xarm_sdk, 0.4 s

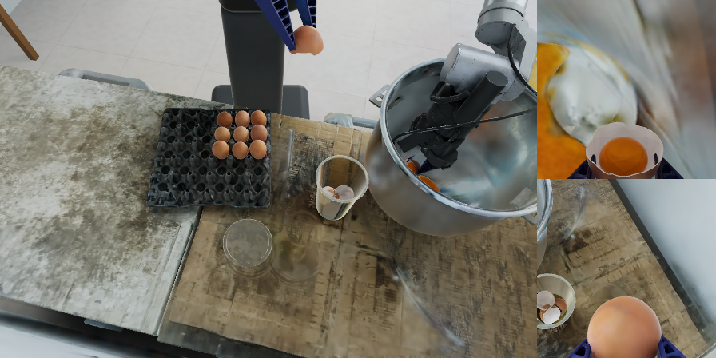R 470 60 479, 60 35 -71, 71 -65 27, 38. L 416 361 60, 10 -13 -99, -92 -40 -4, 37. Camera 820 17 783, -46 0 -89, 0 100 0
right.set_servo_cartesian([470.4, 60.2, 478.7, 159.0, -40.0, 61.3])
right.set_gripper_position(311)
left.set_servo_cartesian([415.6, 361.0, 60.1, -177.8, -8.9, -66.9])
left.set_gripper_position(303)

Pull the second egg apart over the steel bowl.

right.set_servo_cartesian([470.2, 60.3, 478.6, 159.0, -40.0, 61.3])
right.set_gripper_position(256)
left.set_servo_cartesian([404.4, 411.1, 60.9, -177.4, 9.0, -74.8])
left.set_gripper_position(217)
